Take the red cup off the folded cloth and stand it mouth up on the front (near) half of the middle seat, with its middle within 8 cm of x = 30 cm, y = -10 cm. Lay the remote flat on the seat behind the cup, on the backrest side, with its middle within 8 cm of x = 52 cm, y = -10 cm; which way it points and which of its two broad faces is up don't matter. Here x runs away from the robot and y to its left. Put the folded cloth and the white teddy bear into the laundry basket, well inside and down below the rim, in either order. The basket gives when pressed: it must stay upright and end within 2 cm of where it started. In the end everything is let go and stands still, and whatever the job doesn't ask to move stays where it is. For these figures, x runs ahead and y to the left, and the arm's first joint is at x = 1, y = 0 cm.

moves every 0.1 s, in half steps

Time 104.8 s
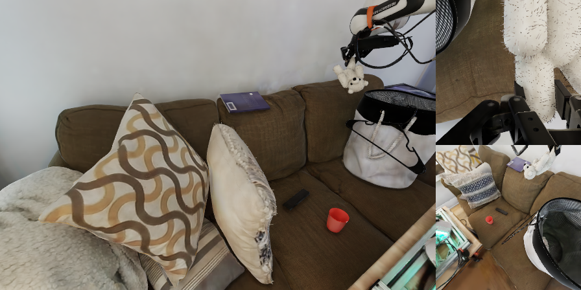C534 R660568529519589542402519504032e653497383

R578488468489470472490
R587486471489466474490
R589486475489464474490
R581488478493464477490
R586490480493462479490
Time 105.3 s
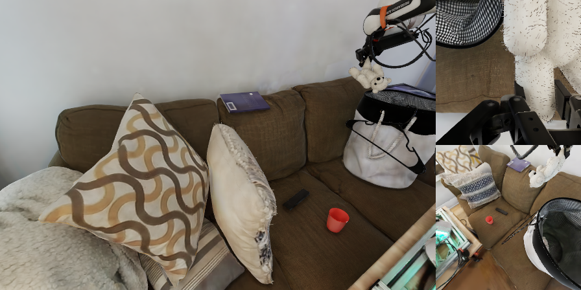C534 R677566526524588541407533484032e657494380

R588492480491460480490
R582494481490462482490
R583494483491460484490
R584494485491458484490
R573494486492462488490
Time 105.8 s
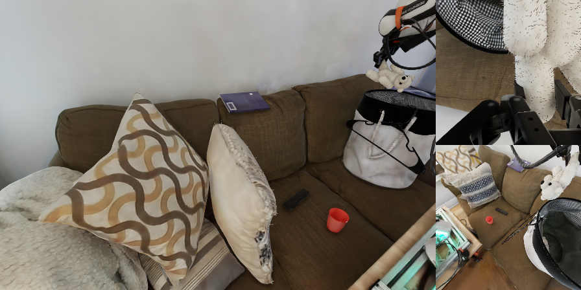C534 R693566524525587542416541465032e662493379

R577494485490460489490
R578494487490458489490
R572494489492460488490
R580492493492460488490
R582492494491458486490
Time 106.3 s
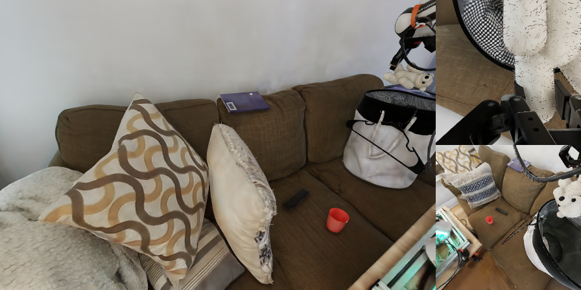C534 R710566521522588541430544443032e669493379

R575490499492462488490
R578500502492460488490
R582512505490460489490
R576520507488462489490
R568544509485464494490
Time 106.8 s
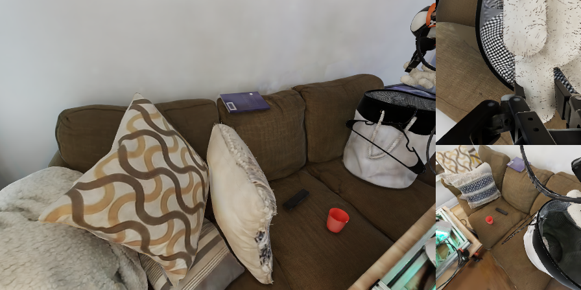C534 R725567518520589541448545427032e676495379

R558562509484466497490
R551576509481468500490
R537558509485476501490
R525562511486480502490
R516568510485482505490
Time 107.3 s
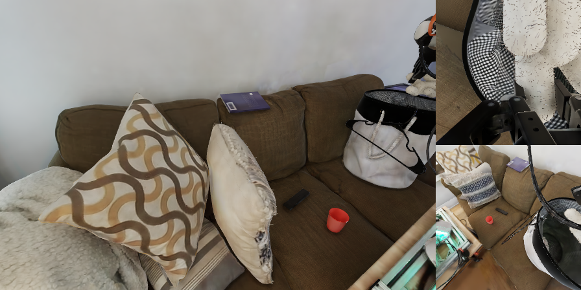C534 R733580517515592535459539417032e681501384

R511582507484482507490
R511566507487486506490
R513570506487486506490e520550536
R512574504485486507490e521554537
R512584504484486507490
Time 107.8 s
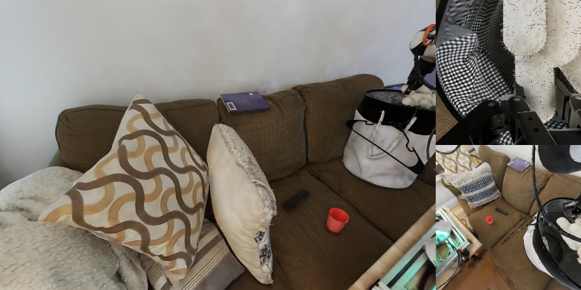C534 R734594516510595529463530412032e684507389

R513566506487488506490
R511572507488488508490
R510576505489488510490
R509586503487488511490
R508568506490490509490
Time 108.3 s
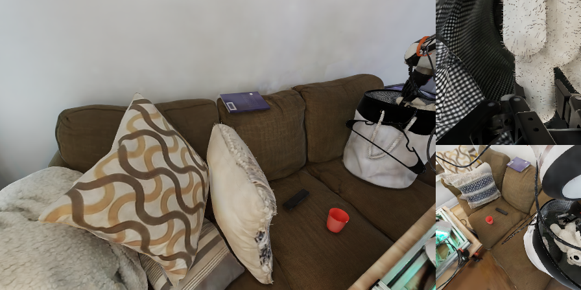C534 R734609515505598521466522408032e687515393

R502572508492490513490
R498576507491490518490
R496578508492490520490
R494586508493490523490
R492590507494490525490
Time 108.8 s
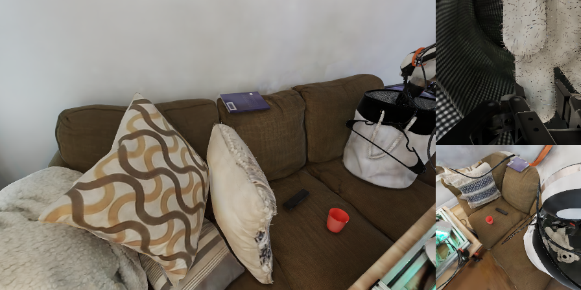C534 R733623514496599516468514407032e691524397

R492582509495490525490
R489582510498492526490
R485578511499492528490
R484574509499494528490
R491550511501494521490
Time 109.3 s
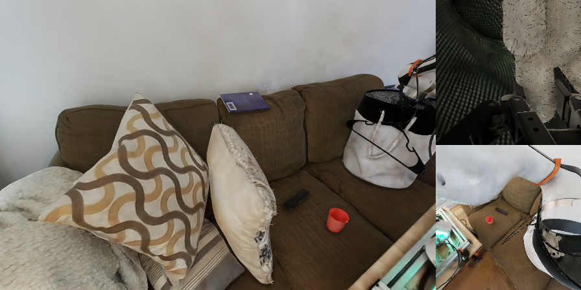C534 R728641513481597512468506405032e696538400

R495542510502494518490
R495534510502494518490
R494530508502494518490
R496526508501496516490
R500524506502496514490
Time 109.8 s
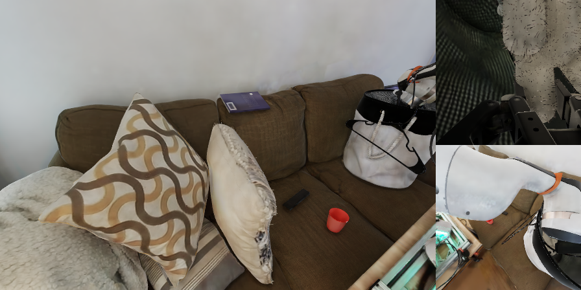C534 R726648514473595512469503405032e698547401

R500520506502496512490
R499516504502496512490
R499514504502496512490
R501514504504496511490
R503512503503496510490
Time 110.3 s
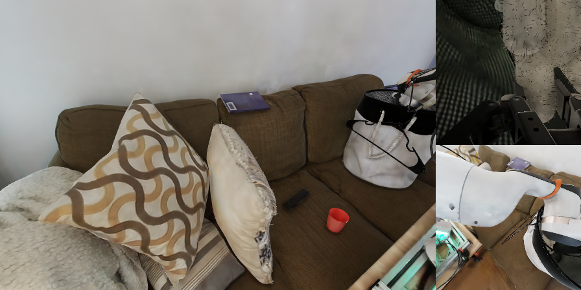C534 R725651514469594512469501405032e698553401

R504506501503496510490
R504502501502496508490
R506496500502496506490
R506496500502496506490
R506496500502496506490
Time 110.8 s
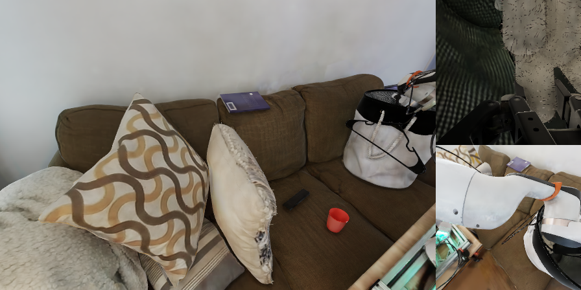C534 R724652514467594512469501405032e698556401

R506496498502496506490
R506498500
R507498502
R503498503
R499498504
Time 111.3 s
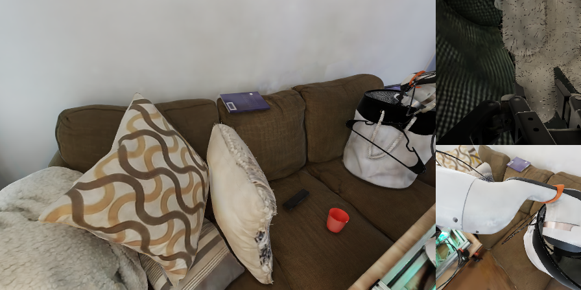C534 R726652514465593512470501405032e699558401

R497498503
hold
hold
hold
hold
R499500498499500498528
